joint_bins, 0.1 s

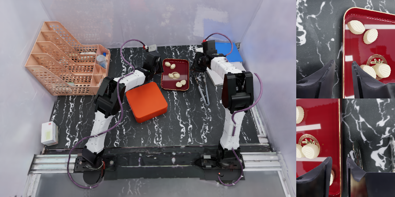R joints 5 121 93 -24 -9 21, 519 -223 71, 60 20 -78, -11 -94 -33, 21. L joints -33 133 100 2 -13 -30, 539 -22 73, 82 -27 -50, -10 -94 34, 26. Camera -195 21 954, 51 2 -86, -1 -100 -3

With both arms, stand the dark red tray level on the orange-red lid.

128 126 125 128 128 128 55 128 128 128 128 128 128 72
